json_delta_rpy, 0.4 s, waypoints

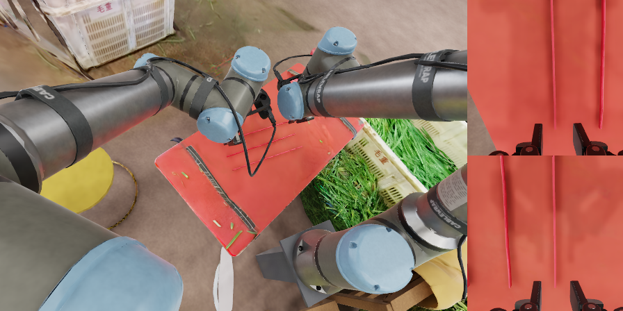R 427 -492 414, 0 0 -100, 100 4 0, 30. L 415 -253 413, 0 0 -100, -100 -3 0, 31. Camera 111 -33 1075, 32 -30 -90, -36 -92 18

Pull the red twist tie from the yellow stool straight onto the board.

{"right": {"position": {"x": 0.7, "y": -6.9, "z": 109.3}, "rotation": {"roll": 0.2, "pitch": -0.3, "yaw": 0.0}, "grip": 0.99}, "left": {"position": {"x": 1.2, "y": 5.5, "z": 111.5}, "rotation": {"roll": -0.1, "pitch": -0.4, "yaw": 0.0}, "grip": 1.00}}
